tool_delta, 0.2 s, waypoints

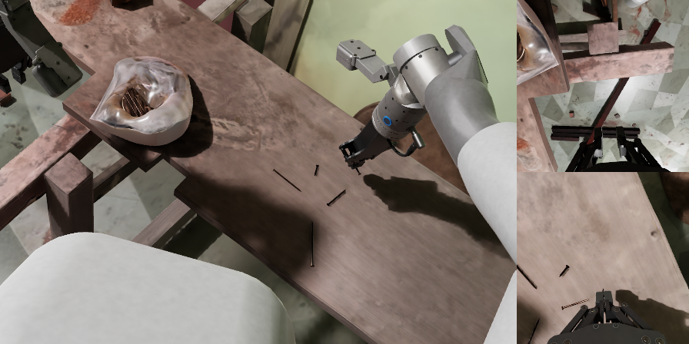R 301 844 519, -5 100 8, 90 1 43, 1. L -208 765 550, 1 100 0, -63 0 -78, 18. Camera 876, 15 86 49, 98 -17 0

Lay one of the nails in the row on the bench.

R506475494502500464499 L500500500500500500501
